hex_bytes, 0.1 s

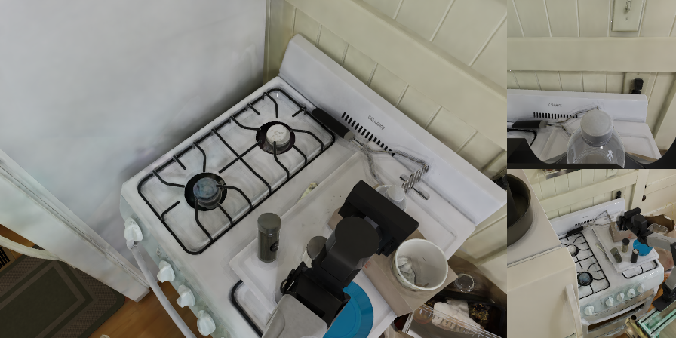R 232 617 252, 67 16 72, 73 1 -68, 53. Camera 815, 0 88 47, 100 -1 0

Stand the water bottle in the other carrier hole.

7FE7FE81D7FF7BD7FFDA1
